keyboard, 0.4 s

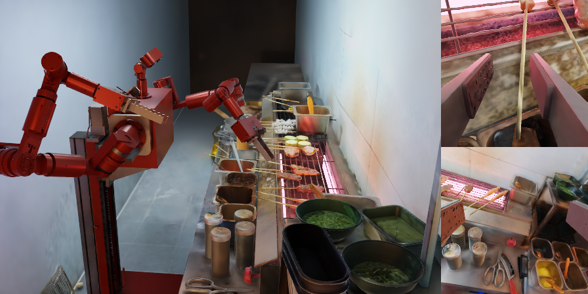R -164 373 1252, 92 38 -11, -1 -27 -96, 94. L 183 649 1671, 58 71 -41, -44 -15 -89, 33. Camera 904, 0 34 94, 100 0 0

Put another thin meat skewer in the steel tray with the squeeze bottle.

L> d42 r20 s25 x1
